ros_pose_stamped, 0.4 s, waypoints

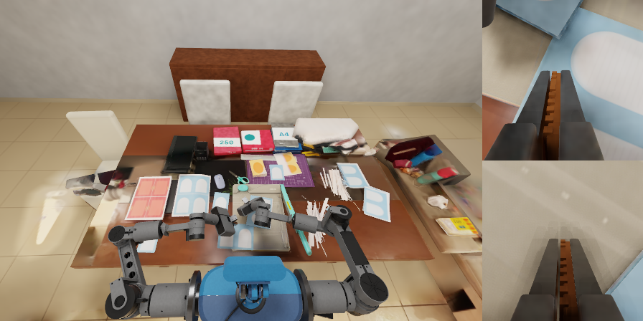R 470 -13 61, 41 26 -88, 54 -84 0, 0. L 341 44 131, 21 -55 -81, -94 -35 0, 0. Camera -64 48 1156, 63 -3 -78, -2 -100 3
right_pose: {position: {x: 0.4702, y: -0.0132, z: 0.0610}, orientation: {x: -0.930, y: -0.270, z: -0.239, w: 0.071}}
right_gripper: {position: 0.0000}
left_pose: {position: {x: 0.3408, y: 0.0443, z: 0.1311}, orientation: {x: 0.782, y: -0.540, z: 0.256, w: 0.176}}
left_gripper: {position: 0.0000}

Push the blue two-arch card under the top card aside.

right_pose: {position: {x: 0.4638, y: -0.0365, z: 0.0572}, orientation: {x: -0.930, y: -0.270, z: -0.238, w: 0.072}}
left_pose: {position: {x: 0.3517, y: 0.0429, z: 0.1189}, orientation: {x: 0.792, y: -0.531, z: 0.249, w: 0.169}}
